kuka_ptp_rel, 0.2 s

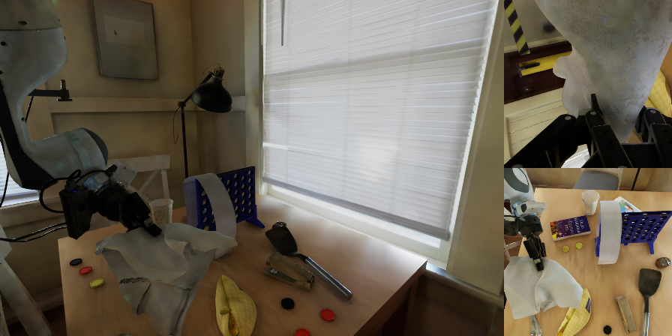R joints 5 16 27 -145 -69 98 83, 389 -4 189, 22 -90 -37, 7 40 -92, 32. Camera 181 -517 461, 69 69 -23, 70 -71 -1

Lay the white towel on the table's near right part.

PTP_REL {A1 0.87, A2 4.76, A3 -0.43, A4 2.19, A5 -1.14, A6 -0.97, A7 2.71}
GRIP(0.3)
